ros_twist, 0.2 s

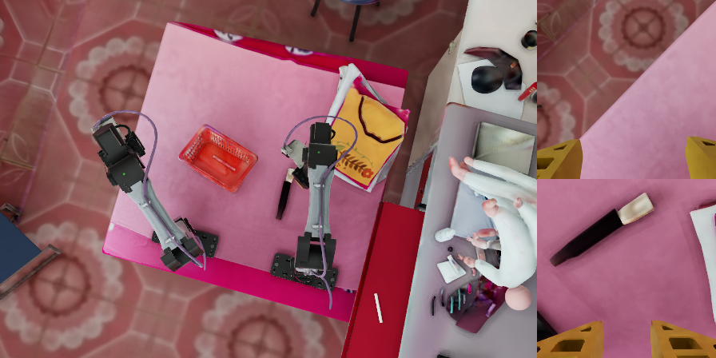R 256 -120 177, -6 12 -99, 85 -52 -11, 22. L 179 390 286, 36 40 -85, 75 -66 0, 54. Camera -100 -104 1957, 18 5 -98, 27 -96 0

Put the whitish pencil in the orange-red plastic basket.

right_twist: {linear: {x: -0.029, y: -0.143, z: 0.002}, angular: {x: -0.01, y: -0.04, z: -0.21}}
right_gripper: {position: 0.022}
left_twist: {linear: {x: 0.000, y: 0.000, z: 0.000}, angular: {x: 0.00, y: 0.00, z: 0.00}}
left_gripper: {position: 0.055}
